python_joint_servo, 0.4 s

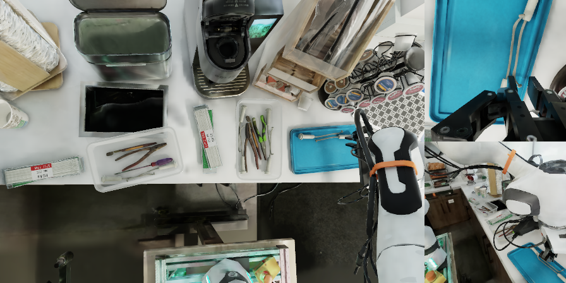R joints -16 17 -28 -114 28 136 15, 492 -403 106, 23 4 -97, 94 23 24, 21. Camera 447 205 891, 6 -16 -98, -2 -99 16
arm.servo_j([-0.274, 0.299, -0.489, -1.992, 0.495, 2.368, 0.255])
arm.gripper.move(0.021)

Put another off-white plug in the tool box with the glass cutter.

arm.servo_j([-0.319, 0.450, -0.491, -1.836, 0.541, 2.329, 0.347])
